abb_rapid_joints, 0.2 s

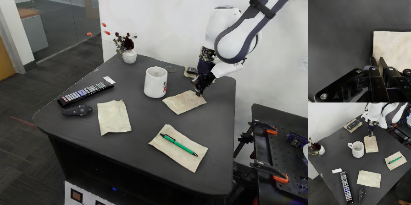R joints -13 18 -7 -142 1 160 14, 446 -163 26, -1 -1 -100, 58 81 -1, 9. Camera 444 525 481, 22 -74 -63, -93 -35 9
MoveAbsJ [-13.1,17.6,-6.6,-141.7,1.2,159.9,14.2], vmax, fine, tool0;
g_MoveTo 8.6;

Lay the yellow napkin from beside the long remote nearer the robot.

MoveAbsJ [-15.9,17.2,-5.7,-143.3,2.5,161.2,9.6], vmax, fine, tool0;
g_MoveTo 0.2;
